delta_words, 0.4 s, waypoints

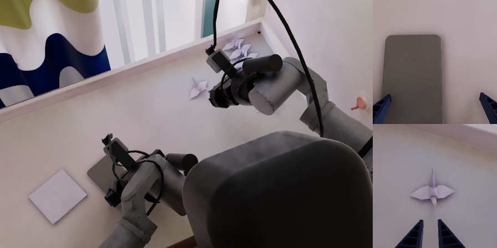R 71 1029 647, -48 74 48, 70 0 71, 18. L -148 1074 426, -43 80 42, 69 -1 72, 103. Camera 1098, 0 88 47, 100 0 0

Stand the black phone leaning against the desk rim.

R right 0 tipaway 0 open 1 L right 7 near 40 tipaway 0
